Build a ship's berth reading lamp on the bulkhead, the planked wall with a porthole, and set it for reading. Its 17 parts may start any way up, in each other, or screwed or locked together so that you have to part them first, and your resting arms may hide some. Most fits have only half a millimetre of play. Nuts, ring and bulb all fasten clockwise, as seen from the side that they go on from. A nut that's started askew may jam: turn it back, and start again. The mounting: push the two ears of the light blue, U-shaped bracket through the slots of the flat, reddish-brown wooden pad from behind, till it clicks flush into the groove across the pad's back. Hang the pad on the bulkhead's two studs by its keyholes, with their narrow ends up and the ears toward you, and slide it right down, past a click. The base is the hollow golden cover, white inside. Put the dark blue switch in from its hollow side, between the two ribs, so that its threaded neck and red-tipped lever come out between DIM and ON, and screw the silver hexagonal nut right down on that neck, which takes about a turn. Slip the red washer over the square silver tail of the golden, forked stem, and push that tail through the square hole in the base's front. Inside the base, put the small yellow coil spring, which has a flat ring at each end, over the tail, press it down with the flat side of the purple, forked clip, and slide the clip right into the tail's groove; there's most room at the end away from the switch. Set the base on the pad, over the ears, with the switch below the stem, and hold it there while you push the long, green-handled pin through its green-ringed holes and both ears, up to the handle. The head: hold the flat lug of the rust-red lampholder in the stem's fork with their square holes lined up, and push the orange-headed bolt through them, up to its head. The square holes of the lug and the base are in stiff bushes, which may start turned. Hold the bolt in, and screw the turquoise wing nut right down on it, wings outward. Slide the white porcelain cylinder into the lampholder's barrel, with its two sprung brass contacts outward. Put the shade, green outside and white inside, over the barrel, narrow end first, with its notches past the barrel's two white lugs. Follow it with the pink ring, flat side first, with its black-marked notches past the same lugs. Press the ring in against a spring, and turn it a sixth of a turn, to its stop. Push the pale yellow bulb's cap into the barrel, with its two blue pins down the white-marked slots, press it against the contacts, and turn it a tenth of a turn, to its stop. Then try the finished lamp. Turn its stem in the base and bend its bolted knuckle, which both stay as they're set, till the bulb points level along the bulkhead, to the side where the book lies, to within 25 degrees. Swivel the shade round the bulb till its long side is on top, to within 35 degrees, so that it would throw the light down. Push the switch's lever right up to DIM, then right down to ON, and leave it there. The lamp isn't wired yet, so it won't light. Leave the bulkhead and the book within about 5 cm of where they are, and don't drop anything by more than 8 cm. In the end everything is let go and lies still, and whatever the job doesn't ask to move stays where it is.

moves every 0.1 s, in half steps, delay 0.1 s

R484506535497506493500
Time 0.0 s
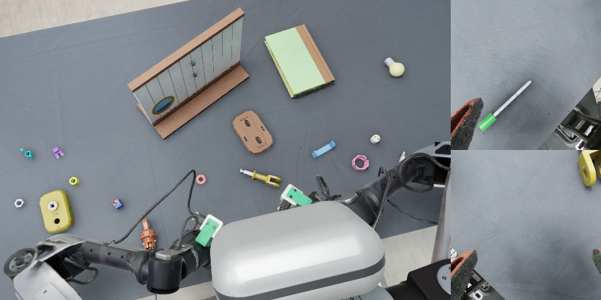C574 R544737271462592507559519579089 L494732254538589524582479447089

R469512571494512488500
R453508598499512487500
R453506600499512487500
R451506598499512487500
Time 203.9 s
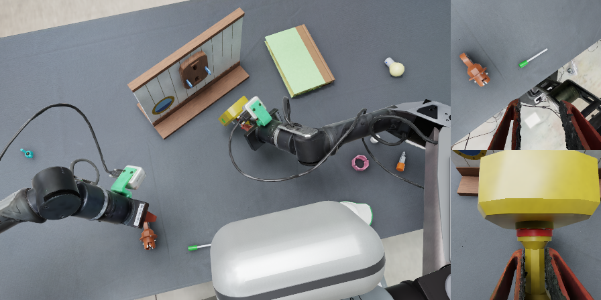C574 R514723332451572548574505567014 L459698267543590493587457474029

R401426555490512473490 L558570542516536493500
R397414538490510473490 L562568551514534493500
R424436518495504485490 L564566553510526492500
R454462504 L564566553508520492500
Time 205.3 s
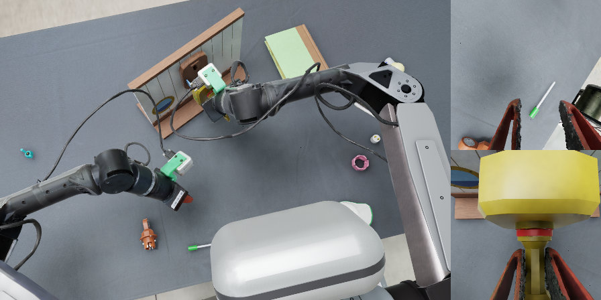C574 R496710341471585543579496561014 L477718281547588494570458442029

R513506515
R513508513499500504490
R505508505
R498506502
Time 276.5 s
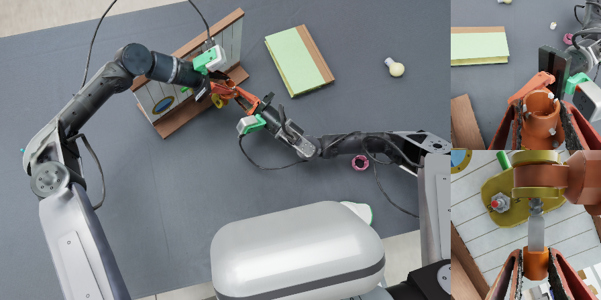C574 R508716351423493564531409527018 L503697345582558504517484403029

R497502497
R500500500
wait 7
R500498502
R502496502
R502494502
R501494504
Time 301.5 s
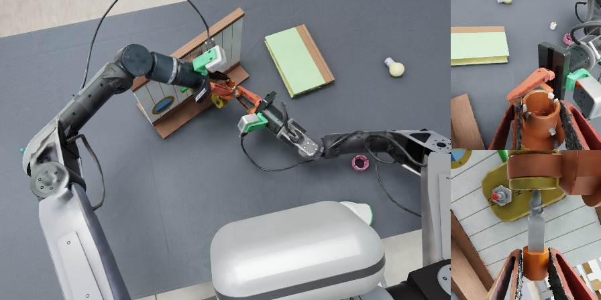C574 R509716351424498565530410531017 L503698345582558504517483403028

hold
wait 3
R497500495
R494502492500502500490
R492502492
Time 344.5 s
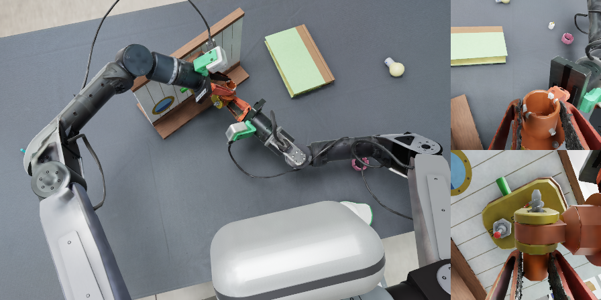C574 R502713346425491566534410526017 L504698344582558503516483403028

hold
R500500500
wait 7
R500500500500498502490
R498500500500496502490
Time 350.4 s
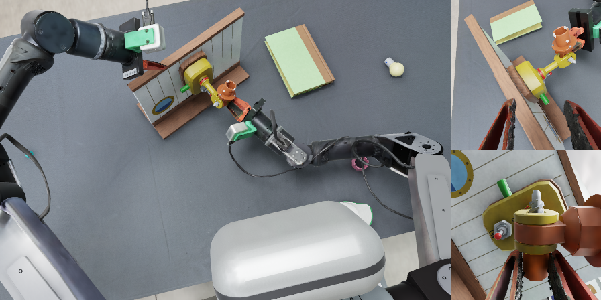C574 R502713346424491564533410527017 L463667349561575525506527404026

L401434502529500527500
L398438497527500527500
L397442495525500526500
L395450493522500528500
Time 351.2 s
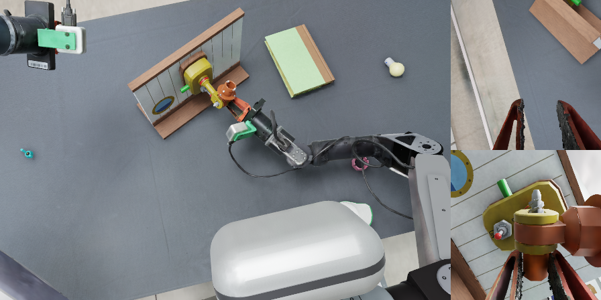C574 R502713346424491564533410527017 L423650348529581551485556418025

L384510488510496529500
L390526489506498526500
L392540486502498525500
L400558488499498522500
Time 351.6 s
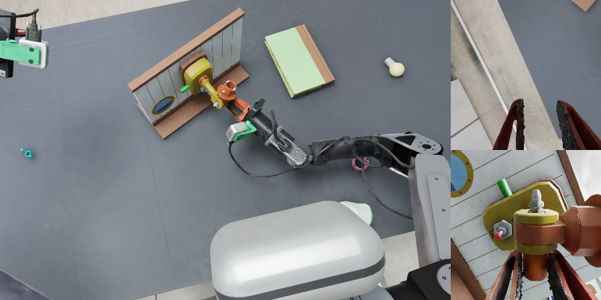C574 R502713346424491564533410527017 L403653346511582556472556422025

L407572487497500522500
L413584484494500519500
L422590482490500518500
L431596480488500516500
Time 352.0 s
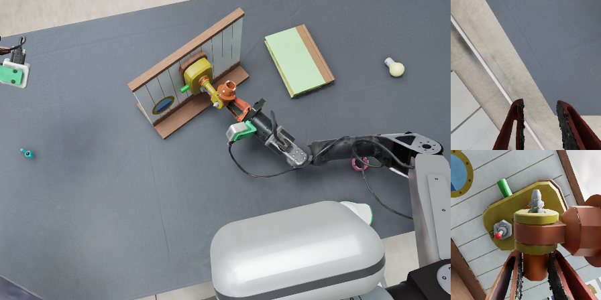C574 R502713346424491564533410527017 L386667344499585553462548421025

L437598480488502516500
L442604475487502513500
L445606471485502511500
L452606469485504511500
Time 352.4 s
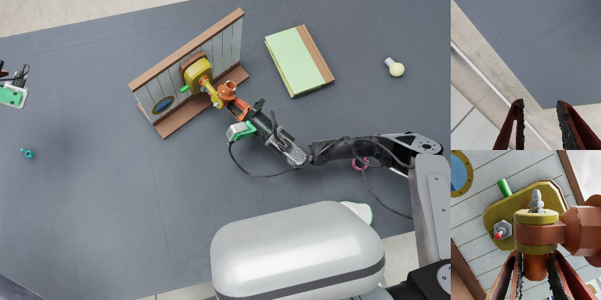C574 R502713346424491564533410527017 L375685341491589546455538419025

L456606467485502511500
L461610464483504511500
L464610461484504509500
L470610460484504509500
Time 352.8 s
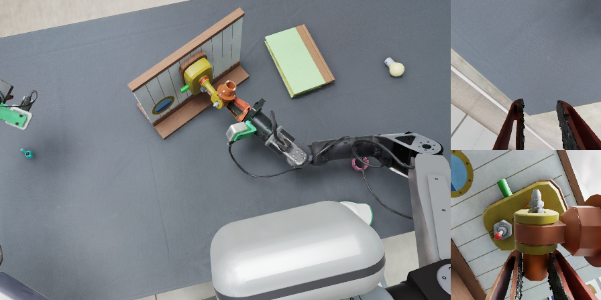C574 R502713346424491564533410527017 L368705335486592538449526418025

L472608459482506508500
L478608454482506506500
L482608453482506506500
L485608449482508506500
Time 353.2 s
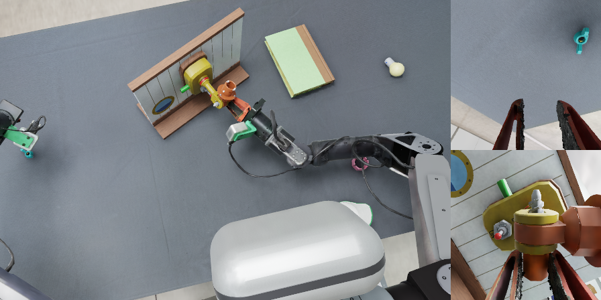C574 R502713346424491564533410527017 L363722328482594529445515418025

L484606445482506506500
L490604444483508504500
L492604443483508504500
L496566462489504502500
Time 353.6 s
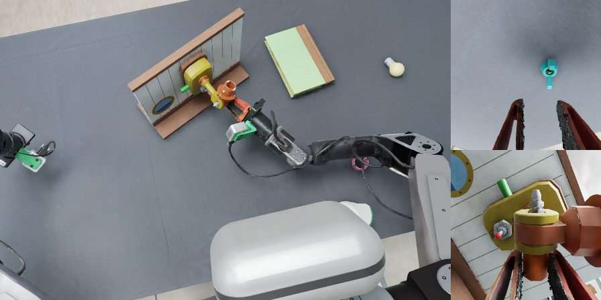C574 R502713346424491564533410527017 L360741318480596520440504420025

L502530484
L500506498
L500500502
hold
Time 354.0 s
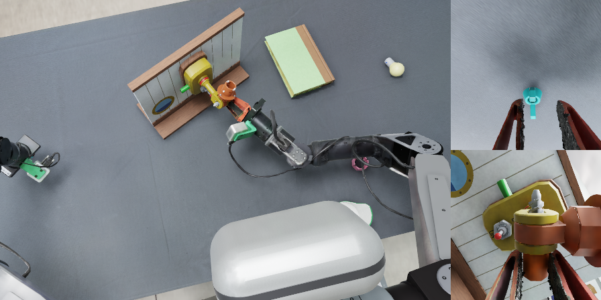C574 R502713346424491564533410527017 L359748314479597516439500421025

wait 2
L497512512500494500500
L494520517500488500500
L499522520500490500500
L507514514
L505516505
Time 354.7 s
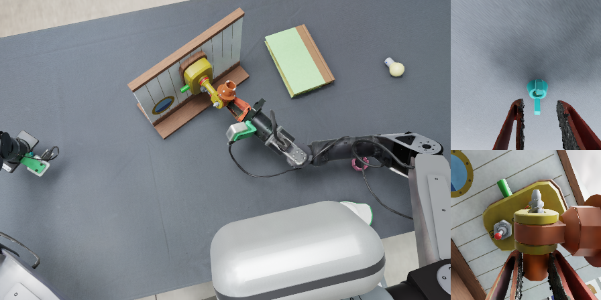C574 R502713346424491564533410527017 L358750318478596516444500417025

L500518500
L498522498
L502522498
L502522500
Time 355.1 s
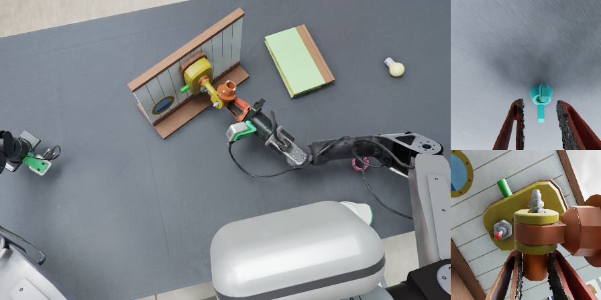C574 R502713346424491564533410527017 L357752318477596516444500417025

L500520500
L502514498
L502508498
L502504498
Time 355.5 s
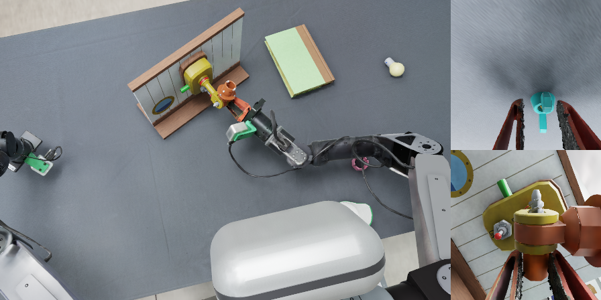C574 R502713346424491564533410527017 L357754318478596515444500417025

L503504497
L503504497
L499504496
L499502496
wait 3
L499502496
L498502491498498500500
L500502492
L498502491
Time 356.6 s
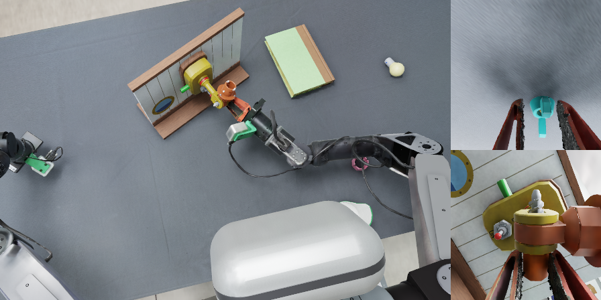C574 R502713346424491564533410527017 L357755318478596515444500417025

L498502491
L497500493
hold
hold
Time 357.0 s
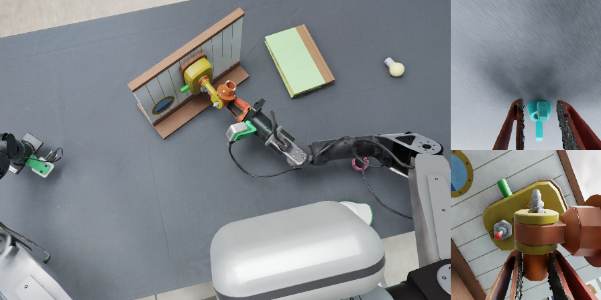C574 R502713346424491564533410527017 L357755317478597515444500417025

hold
L498500500500498500475
L498500500500498500475
L500500500500500500490
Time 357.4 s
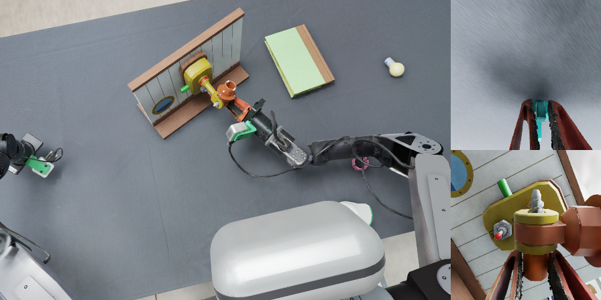C574 R502713346424491564533410527017 L357755317478597515445500417008

hold
hold
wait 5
L504460501500502500496
L506420501502506500496
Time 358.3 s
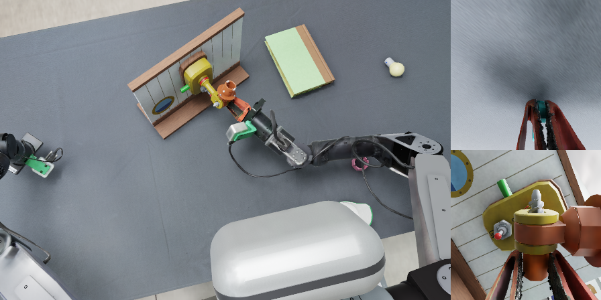C574 R502713346424491564533410527017 L358755316479597514445500417005

L518410486504522501496
L525420471503534503496
L536452451502542500496
L543474446502548500496
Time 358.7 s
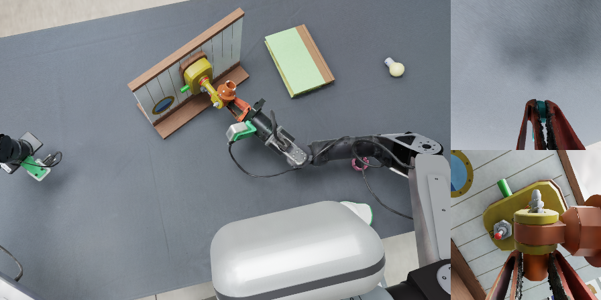C574 R502713346424491564533410527017 L366741312483597519427500432005

L547492445502546500496
L549502448500542500496
L551522446500546500496
L553534448500552500496
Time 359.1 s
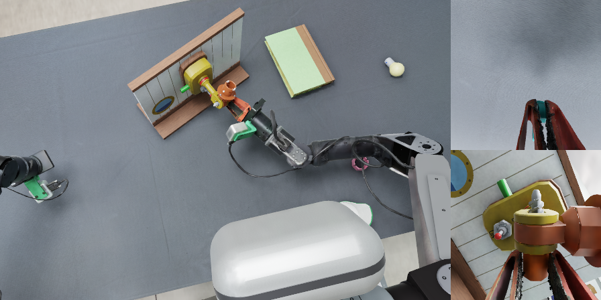C574 R502713346424491564533410527017 L377741304490596525408500460005

L536564459498536500496
L520584476500518500496
L513558489500508500496
L510526494
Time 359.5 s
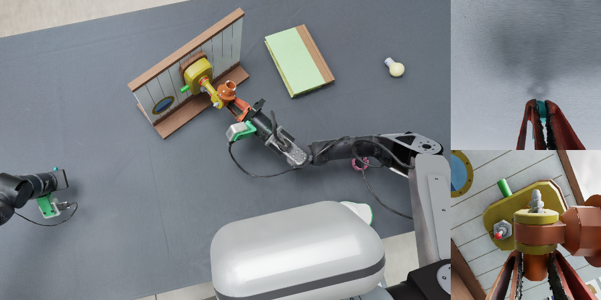C574 R502713346424491564533410527017 L382752298494596526403500476005

L504504501
L501498504
L501498506
L501498506
L501498504
hold
L500504502
L500508502
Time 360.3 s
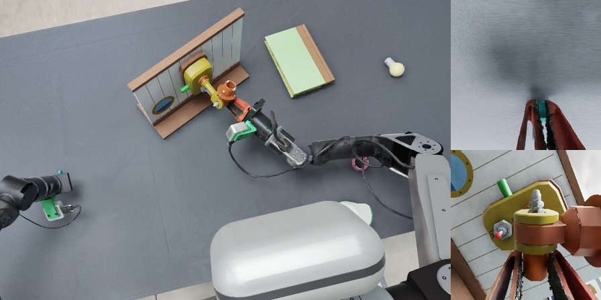C574 R502713346424491564533410527017 L383754297494596526403500477005

L500510500
L500512500
L500514498
L501514496
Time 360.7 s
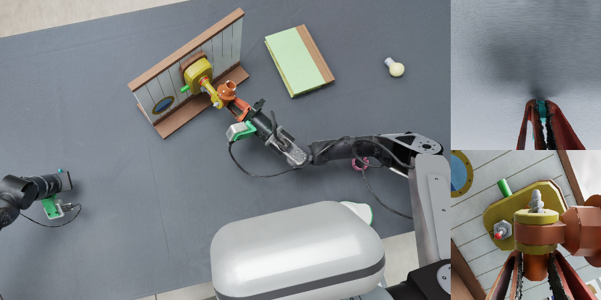C574 R502713346424491564533410527017 L383755298494596527403500477005

L503514497
L501516496
L501518494
L500500500500500500496
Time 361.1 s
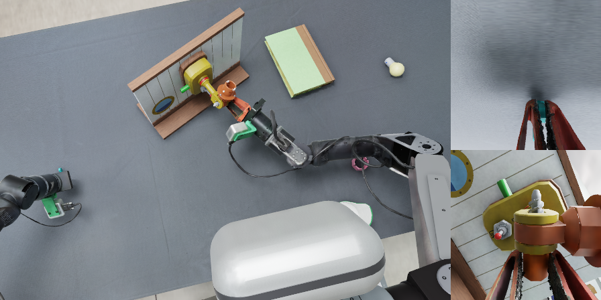C574 R502713346424491564533410527017 L382755299494596528403501477005

L500500500
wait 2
L500502498500500500520
L500502498500500500520
L500502498500500500513
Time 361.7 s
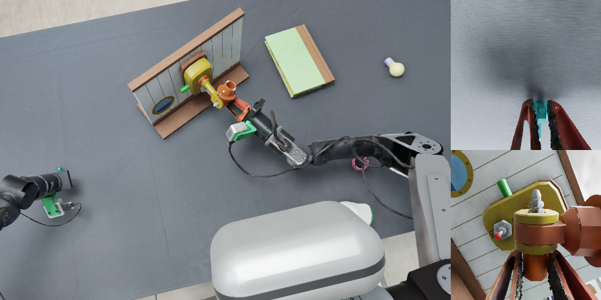C574 R502713346424491564533410527017 L382755299494596528403501477016

hold
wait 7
L500466492498488498500
L501434486497478495500
L498440498499466494537
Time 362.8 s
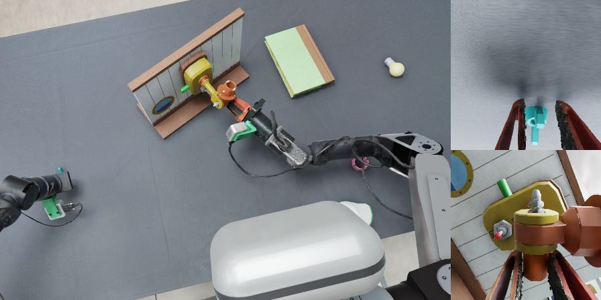C574 R502713346424491564533410527017 L383752297494597525405501470023

L491462510499454494537
L497484512496452491523
L505490515496454491500
L504492517498452491500
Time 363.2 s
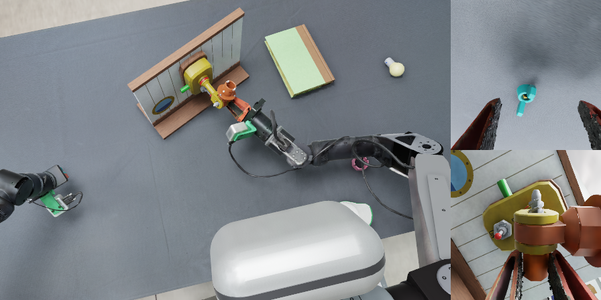C574 R502713346424491564533410527017 L382748297491598520421505439060

L502494517498452491500
L500494516496452491500
L500494516496452491500
L502492517496452491500
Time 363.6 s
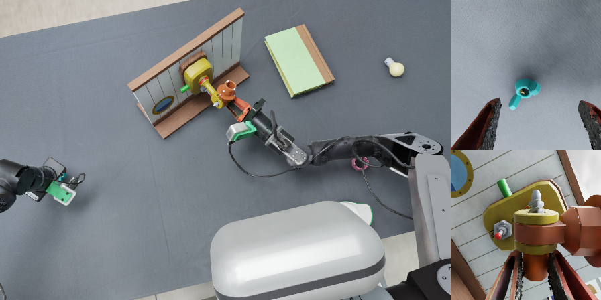C574 R502713346424491564533410527017 L381748298491599514445507417060

L500492516496452491500
L500492516496452491500
L502494517496452491500
L502494517496452491500
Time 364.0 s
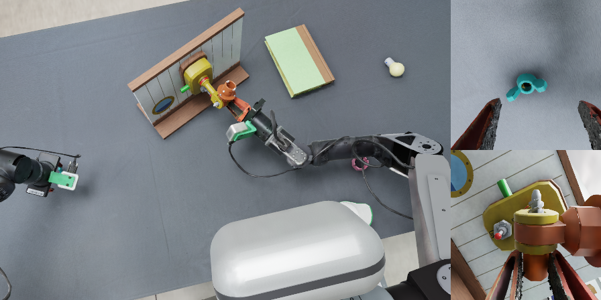C574 R502713346424491564533410527017 L381747299494600508479506402060

L502494517496452491500
L502492517498452491500
L503492515498452491500
L502492511499472494500
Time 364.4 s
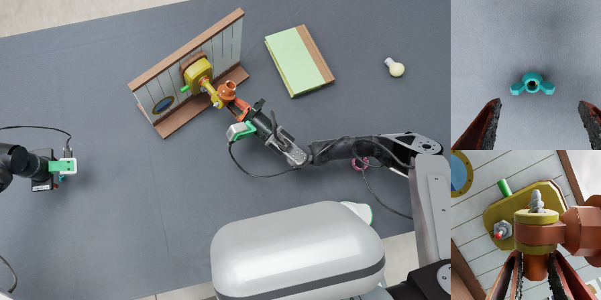C574 R502713346424491564533410527017 L381747301499600503520503402060

L500494508500494498500
L501494506
L501494506
L501494506
L501494506
L501496504
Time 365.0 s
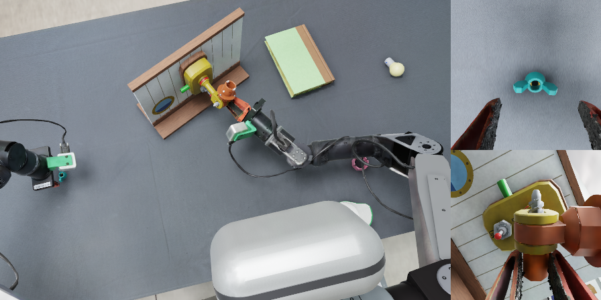C574 R502713346424491564533410527017 L381747302500600503523503403060

hold
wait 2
L500514500495504503500
L498526500494506507500
L502532500494508507500
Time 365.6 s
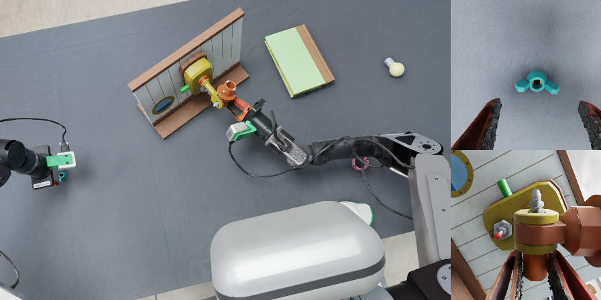C574 R502713346424491564533410527017 L381747303498600502522503402060

L505528497495506503500
L501524494
L499522496
L499522496
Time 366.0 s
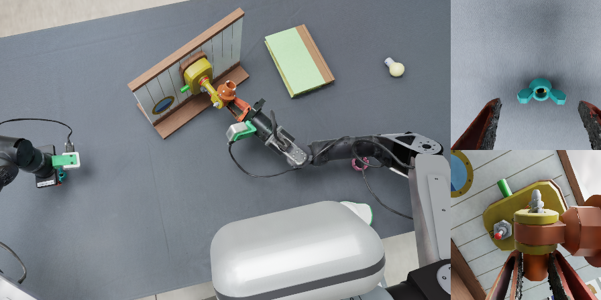C574 R502713346424491564533410527017 L381751303497600500520501402060

L500522498
L500522498
L501520496
L501514496
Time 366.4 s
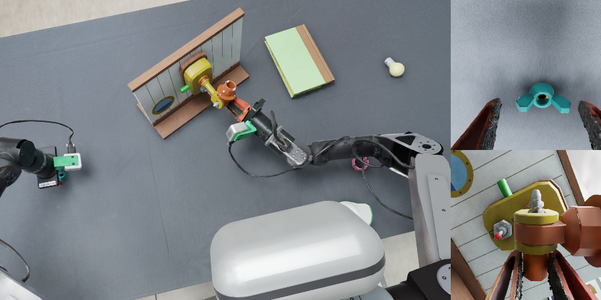C574 R502713346424491564533410527017 L381754303497600500520501402060

L501508496
L500506498
L501506496
L501506496
L500504498
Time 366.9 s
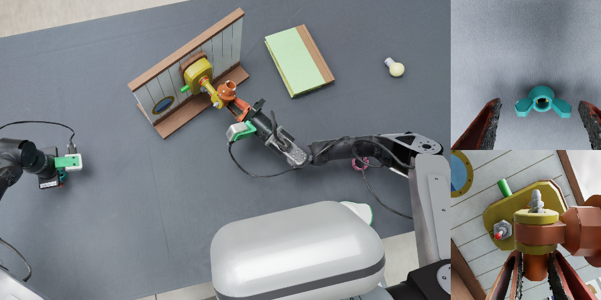C574 R502713346424491564533410527017 L381755303497600500520500402060

hold
hold
hold
L500502500500500500462
L500500500500500500462
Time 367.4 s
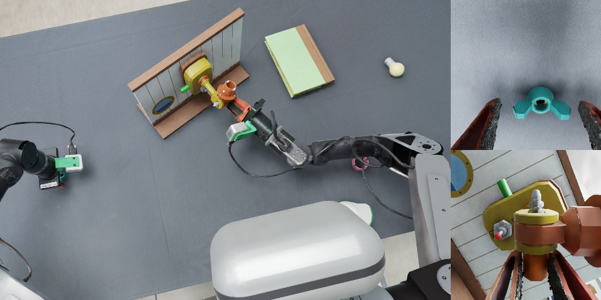C574 R502713346424491564533410527017 L381755303497600500519500402046

L500500500500500500476
L500500500500500500481
L500500500500500500481
L500500500500500500480
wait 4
L505462503504490499490
L511424507509478498490
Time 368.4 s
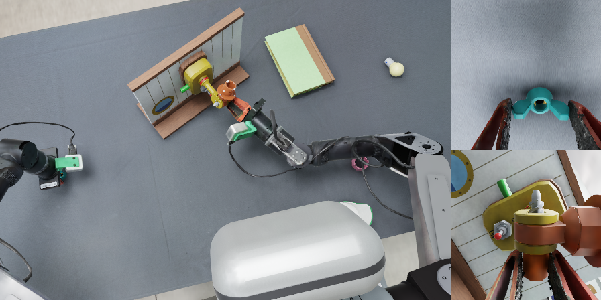C574 R502713346424491564533410527017 L381755303497600500521500402043

L516430518517464498490
L515452526523452497490
L528474523522452493490
L535480518519452488490
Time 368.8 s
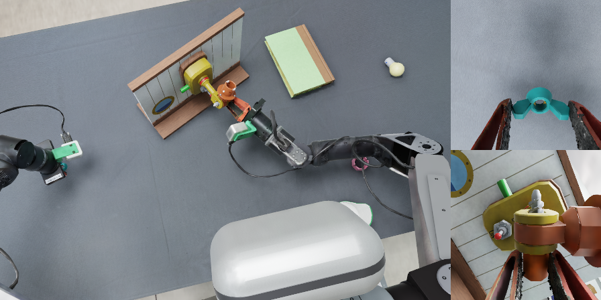C574 R502713346424491564533410527017 L386745307498599511548510413043

L537480517518452486490
L539478517518454484490
L544476516519454482490
L545474517517454479490
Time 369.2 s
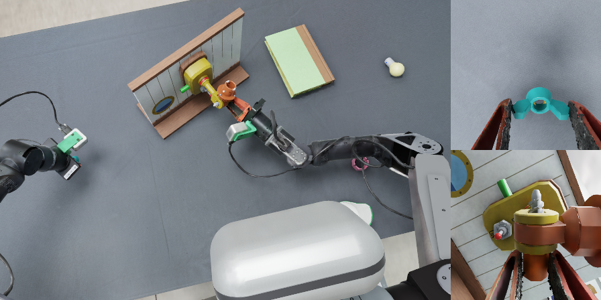C574 R502713346424491564533410527017 L397742311504597525580512441043

L547474517514456476490
L549472519514458474490
L555470521513458472490
L555468519511458470490
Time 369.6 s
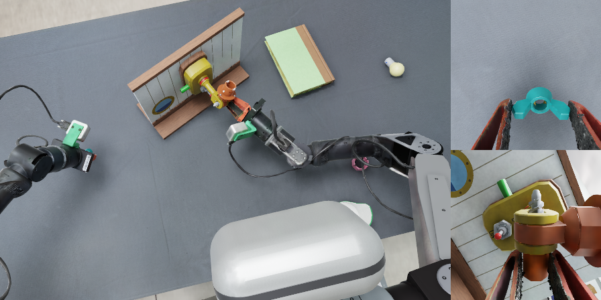C574 R502713346424491564533410527017 L408737315512592536596499471043

L561466522509460467490
L567466521508462467490
L569466522506462464490
L571466522506464463490
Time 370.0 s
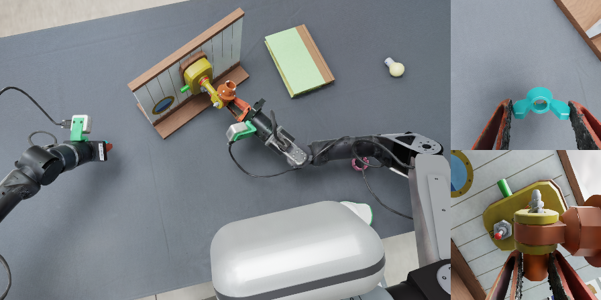C574 R502713346424491564533410527017 L421732319522586546597475501043

L569466522503466462490
L574466519501468461490
L580464520499470459490
L581464521498472456490
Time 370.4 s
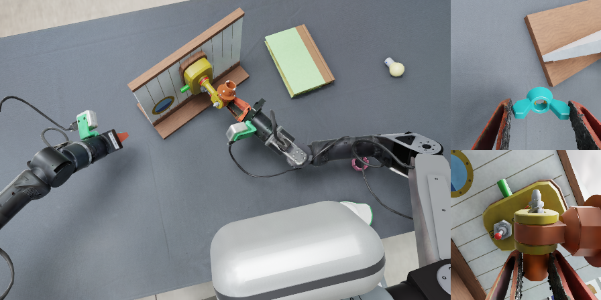C574 R502713346424491564533410527017 L433727323531579553585452522043

L580462520494472455490
L580462518492474455490
L582460517492476455490
L585462515490478455490
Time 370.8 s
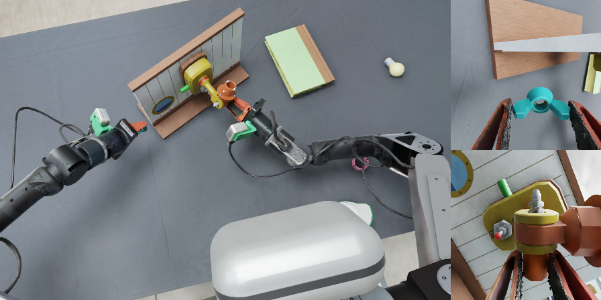C574 R502713346424491564533410527017 L450720327545568558553428544043

L585462513487480456490
L586462511485482456490
L587460507482484453490
L587458505480486452490
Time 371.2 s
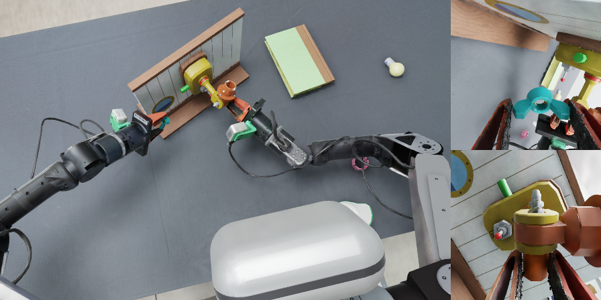C574 R502713346424491564533410527017 L464714329555559559523421557043

L585458503480488454490
L586458499478488454490
L588474510478490460490
L590490518481494467490
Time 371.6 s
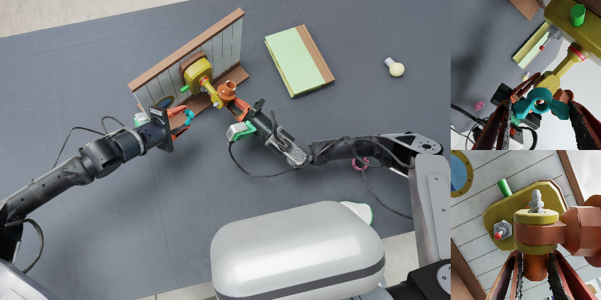C574 R502713346424491564533410527017 L482705330568547557487431571043

L560498514490500481490
L524502503
hold
L493502503
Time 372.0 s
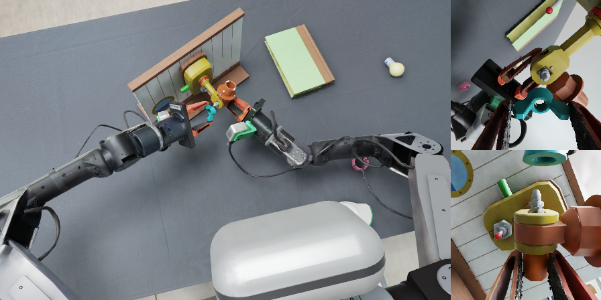C574 R502713346424491564533410527017 L491704331572543554483435574043

L493502503
L493502503
L495502503
hold
hold
